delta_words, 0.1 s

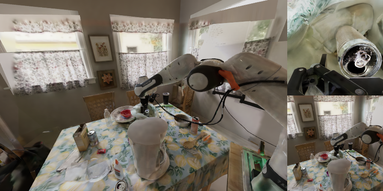R -17 482 776, 0 100 0, -29 0 -96, 88. Camera 663, -2 36 93, 100 7 0

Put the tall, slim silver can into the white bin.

R right 1 up 4 near 1 tipaway 0 close 1
